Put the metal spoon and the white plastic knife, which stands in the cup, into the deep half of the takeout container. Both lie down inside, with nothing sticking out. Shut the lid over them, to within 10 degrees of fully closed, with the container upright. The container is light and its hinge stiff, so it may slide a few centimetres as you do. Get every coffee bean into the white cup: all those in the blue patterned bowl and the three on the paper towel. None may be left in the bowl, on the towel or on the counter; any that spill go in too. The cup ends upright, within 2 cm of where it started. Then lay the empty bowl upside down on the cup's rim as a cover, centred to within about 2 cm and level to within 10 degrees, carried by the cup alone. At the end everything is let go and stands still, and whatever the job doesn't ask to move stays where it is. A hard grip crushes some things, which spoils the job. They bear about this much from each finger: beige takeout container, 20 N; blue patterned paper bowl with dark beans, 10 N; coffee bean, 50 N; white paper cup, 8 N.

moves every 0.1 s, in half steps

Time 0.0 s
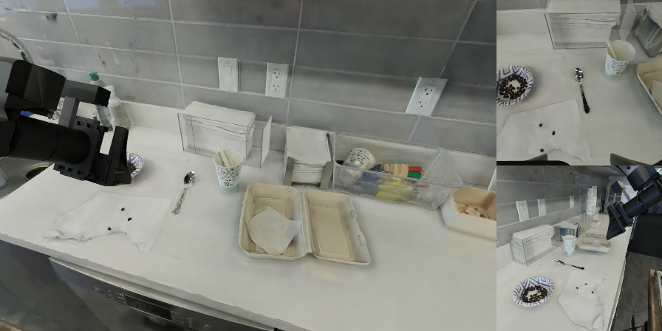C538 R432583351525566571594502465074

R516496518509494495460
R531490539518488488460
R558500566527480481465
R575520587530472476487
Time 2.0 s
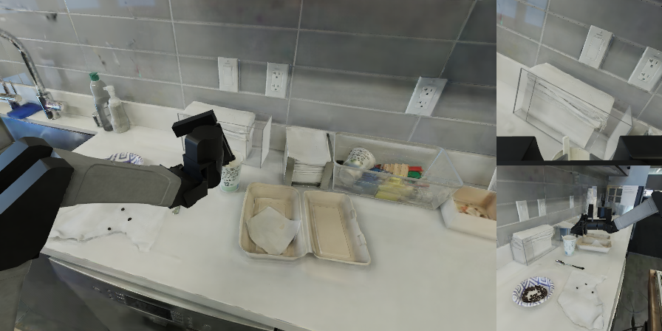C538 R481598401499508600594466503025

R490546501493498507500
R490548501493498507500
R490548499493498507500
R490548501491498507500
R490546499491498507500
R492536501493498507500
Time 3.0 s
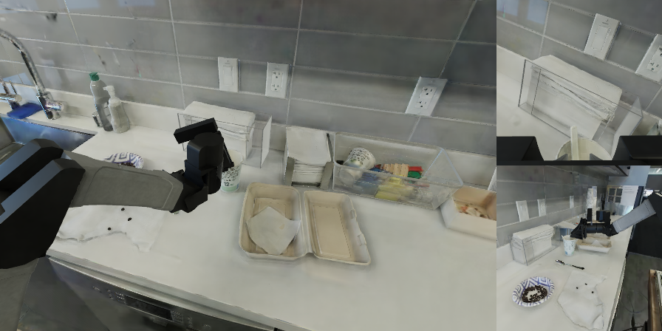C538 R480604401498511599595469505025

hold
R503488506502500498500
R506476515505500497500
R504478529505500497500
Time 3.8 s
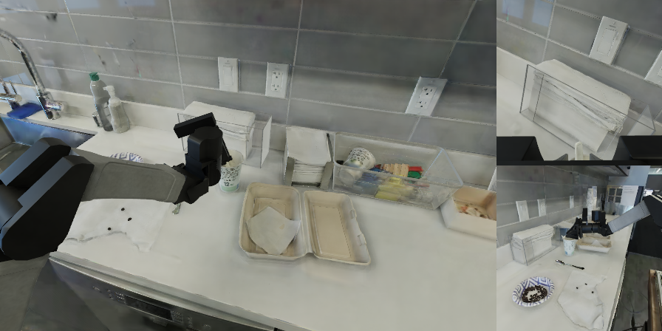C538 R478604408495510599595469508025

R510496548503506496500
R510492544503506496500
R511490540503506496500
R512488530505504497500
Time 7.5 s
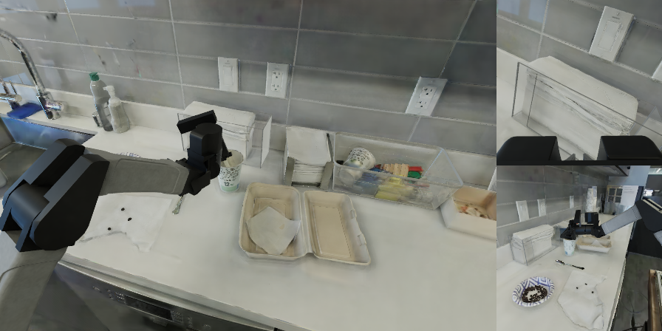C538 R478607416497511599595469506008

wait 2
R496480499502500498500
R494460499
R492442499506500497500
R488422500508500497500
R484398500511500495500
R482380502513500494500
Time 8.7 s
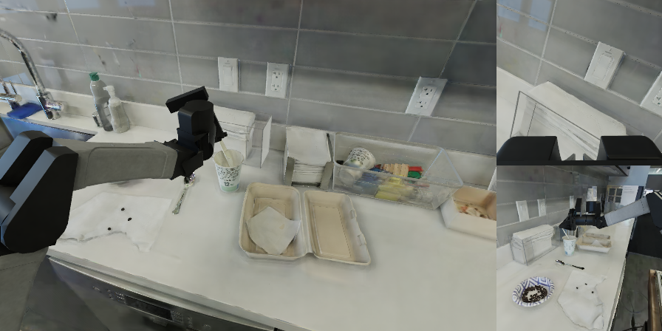C538 R475589416497505600594465505008

R484380500513500496500
R484404498508500497500
R486432496506500499500
R490450497
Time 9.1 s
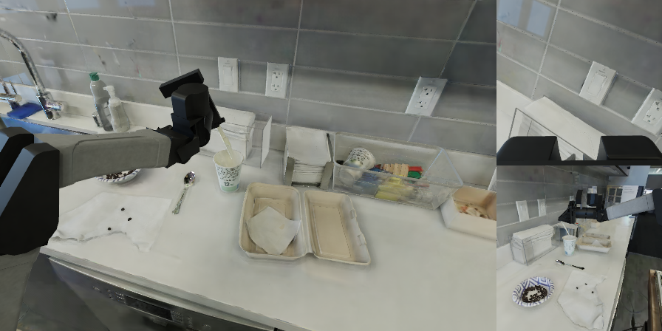C538 R474580417497503600593463504008

R490456497
R490454497
R490450497506500499500
R490450497506500499500
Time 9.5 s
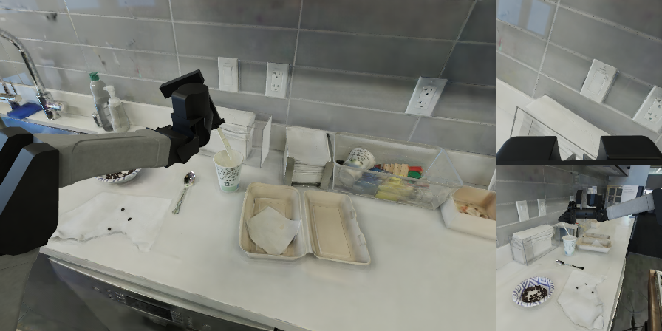C538 R474580417497504600593464504008

R492450499506500497500
R494456499506500497500
R496472497
R500496498
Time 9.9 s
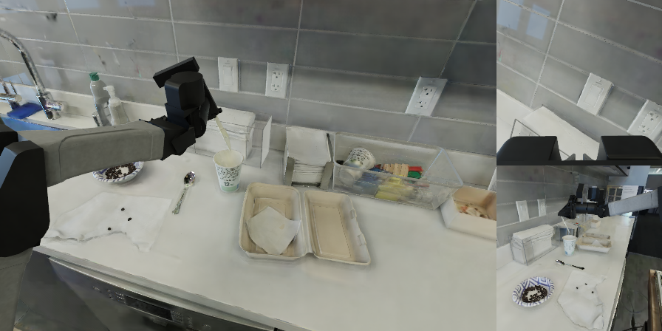C538 R473572416497500600593462503008

R502514500
R504520503
R504520503
R504518503
R504518503
R502518502
R504518503
R502518502
R502516502
R502516502
R502516502
R502516502
R502514502
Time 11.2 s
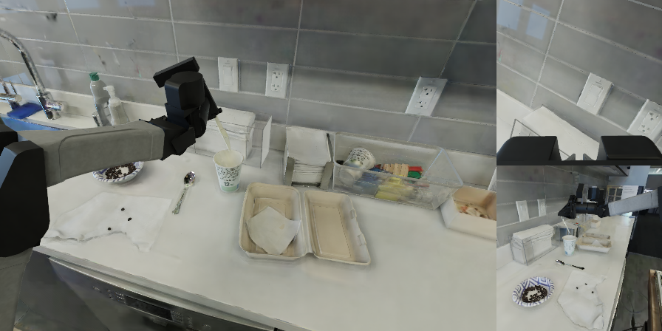C538 R473573416497500600593463503008

R502510500
R500504500
hold
hold
R511504479498502500500
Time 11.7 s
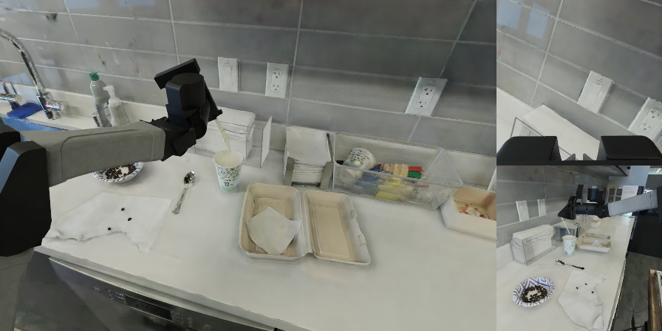C538 R473574417497501600593463503008

R521508463494502497500
R542520427482506496500
R564512398475508491500
R576514389464512483500
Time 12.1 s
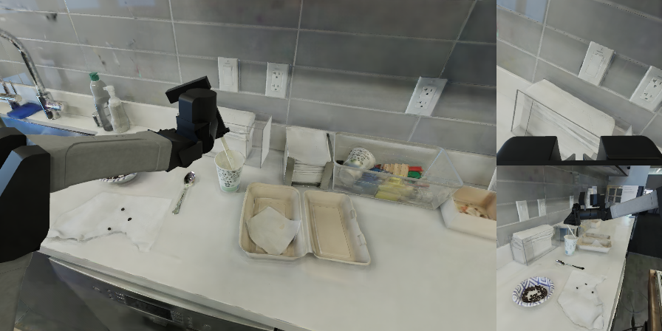C538 R480586408501515599594467504008

R575518395457512478500
R562538414447512477500
R559556425440512478500
R560572431437514477500
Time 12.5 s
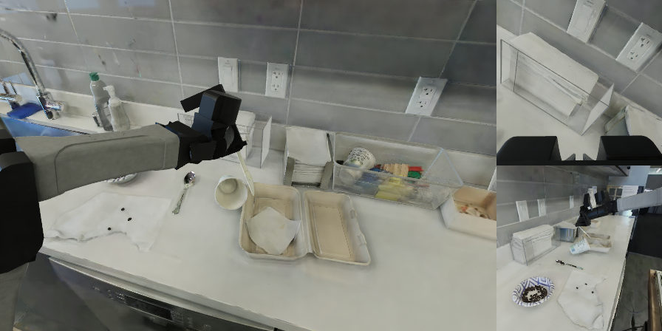C538 R492593395511538592591460506008

R570598431430516480500
R573626423426518484500
R578630414423520485500
R572614415431520487500
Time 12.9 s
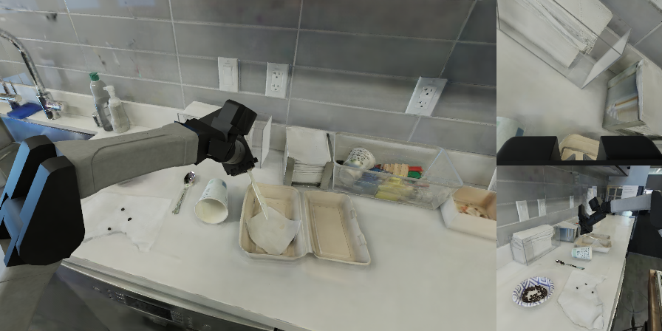C538 R501612387521566572590457513008

R569590427440518484500
R553562449457512486500
R541544467474506486500
R530532484485502490500
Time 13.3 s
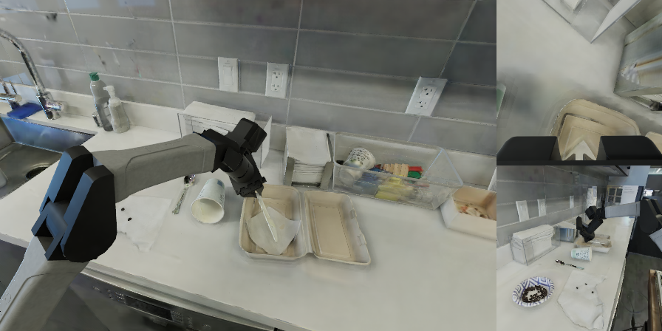C538 R507626379527580554589458518008

R527526496495500491500
R526526504499500492500
R525526507501500492500
R525518507503500492500
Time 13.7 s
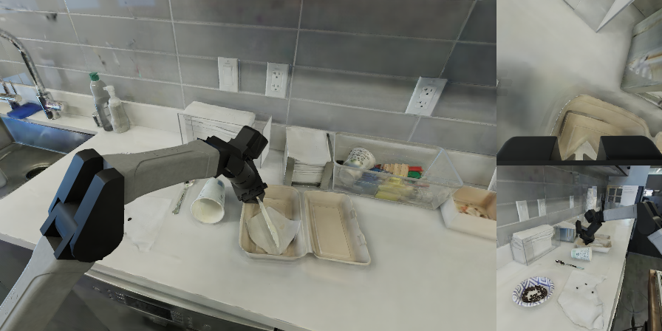C538 R509631379528581551589458519008

R521514507503500492500
R520504505505498495500
R518498504505498495500
R518496504505498495500
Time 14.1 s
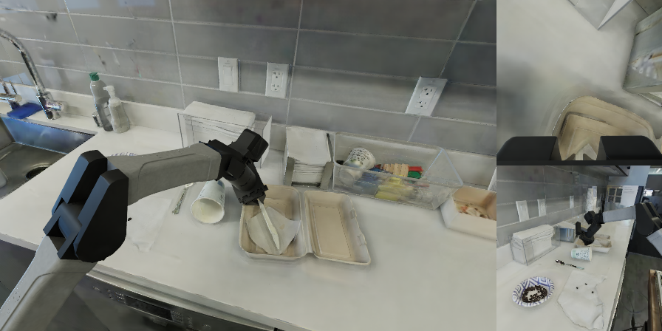C538 R509633379528581551589458518008

R518496504503500494500
R516496504503500494500
R516496502503500494500
R516492504505500495500
R514490504505500495500
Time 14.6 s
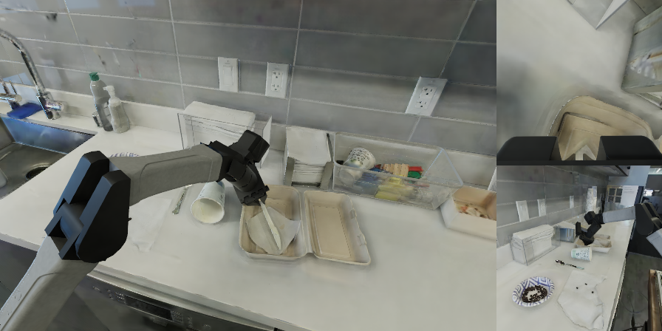C538 R511633380529580552588456518008

R508492501
R502496500
hold
R494500499
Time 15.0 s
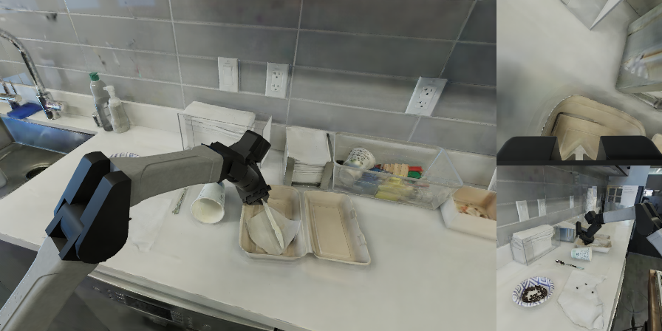C538 R512633380530579553587455518008

R494498499
R496496499
R498494502
R498494502
R498494502
R498494500
R498494500
R498494500
R498494500
R500494500
R500494500
R498494500
R500494500
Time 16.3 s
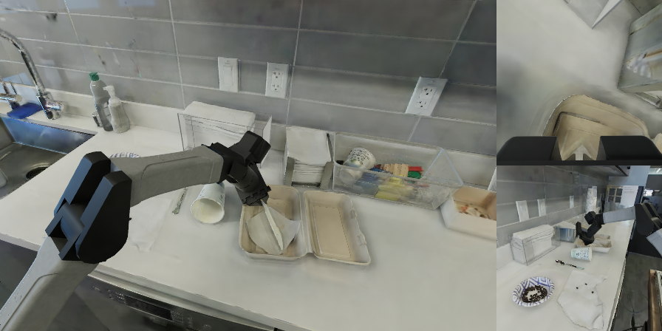C538 R512633380530579553588455518008

R500494498500500500514
R500494498500500500513
R500494500500500500509
R500494502
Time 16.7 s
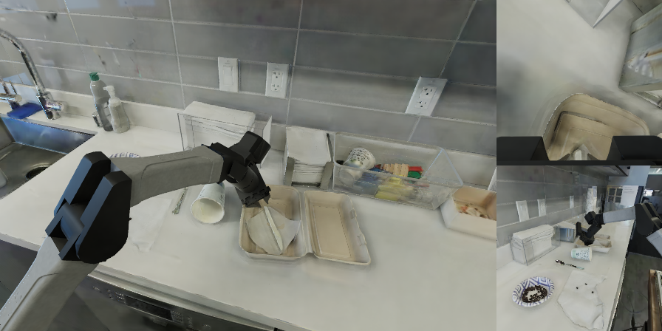C538 R511634379530580552588456518020

R500494502
R502492502
R504492503
R502492502
R502492502
R504492503
R504492503
R507432495507498495500
R510374485511496491500
